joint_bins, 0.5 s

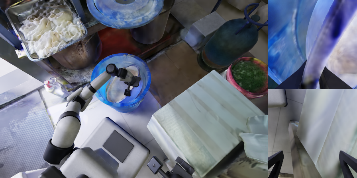R joints -152 114 -115 -142 4 28 -90, 203 -258 703, 32 0 -95, 95 -4 32, 89. L joints -17 31 -8 -100 -50 -60 -80, 505 130 420, 22 -28 -93, -23 91 -33, 16. Camera 216 -51 1324, 26 19 -95, 58 -81 0

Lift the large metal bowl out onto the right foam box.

129 120 131 129 131 125 131 238 135 123 129 140 117 120 137 0
